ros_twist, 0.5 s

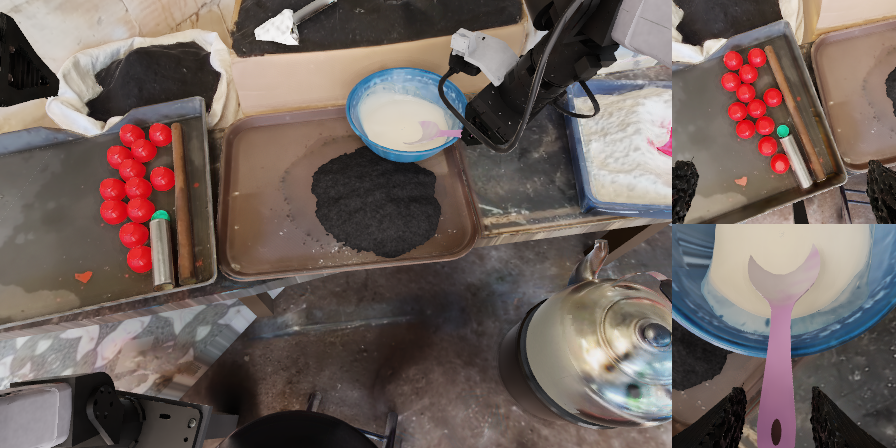R 436 -104 106, 13 33 -93, 82 -57 -9, 37. L 276 361 316, 49 2 -87, 1 -100 -2, 94. Camera 54 2 551, 43 14 -89, 15 -99 -8

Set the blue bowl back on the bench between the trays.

right_twist: {linear: {x: -0.006, y: 0.006, z: 0.081}, angular: {x: -0.05, y: -0.07, z: 0.05}}
right_gripper: {position: 0.038}
left_twist: {linear: {x: 0.000, y: 0.000, z: 0.000}, angular: {x: 0.00, y: 0.00, z: 0.00}}
left_gripper: {position: 0.094}
